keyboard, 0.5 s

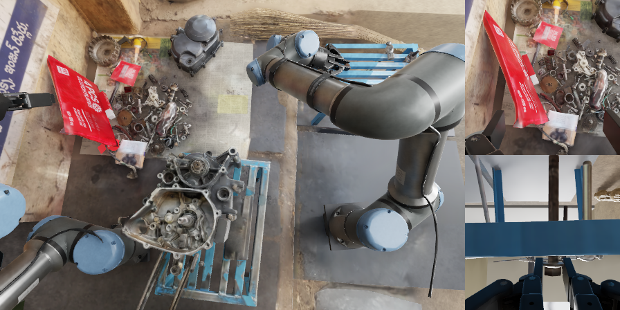R 408 859 533, 93 36 -2, 2 0 100, 20. L -474 532 251, -1 88 48, 100 -1 5, 88. Camera 1119, -2 98 21, 100 2 0

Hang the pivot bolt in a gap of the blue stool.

R> z30
